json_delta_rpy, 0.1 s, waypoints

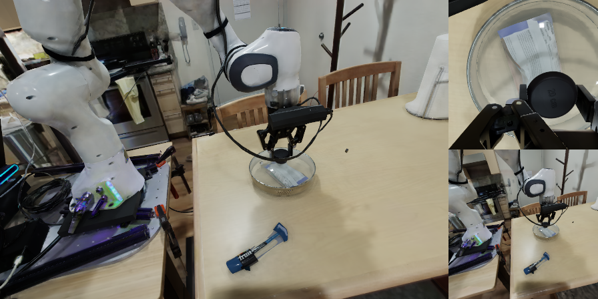R 512 -54 90, -2 1 -100, -100 1 2, 55. Camera 304 -588 494, 6 84 -54, 97 -17 -16

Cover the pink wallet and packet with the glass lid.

{"arm": {"position": {"x": 9.8, "y": -4.6, "z": -13.2}, "rotation": {"roll": -0.5, "pitch": -1.3, "yaw": 0.1}, "grip": 0.16}}
